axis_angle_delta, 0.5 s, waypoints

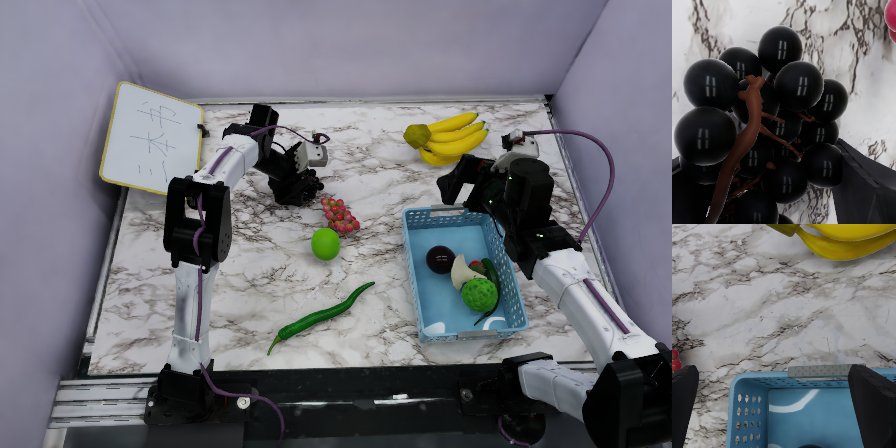R 368 -221 210, 90 20 -38, 7 -94 -34, 89. L 482 117 23, 8 -63 -77, -99 -15 2, 66. Camera -145 47 964, 49 -2 -87, -3 -100 0

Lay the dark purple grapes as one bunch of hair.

right position: 0.0 0.0 0.0
left position: -0.1 0.0 0.2; gripper: 8.9
